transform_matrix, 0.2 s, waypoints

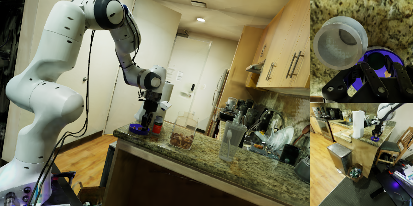R 544 92 18, -1 -1 -100, -84 -54 1, 39. Camera -205 -668 351, 70 69 -16, 71 -66 26
matrix: 0.538 -0.843 -0.008 0.544 -0.843 -0.538 -0.014 0.092 0.008 0.015 -1.000 0.018; gripper: 0.039

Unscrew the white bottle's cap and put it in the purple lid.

matrix: 0.530 -0.848 -0.004 0.540 -0.848 -0.530 0.005 0.093 -0.006 0.001 -1.000 0.015; gripper: 0.000
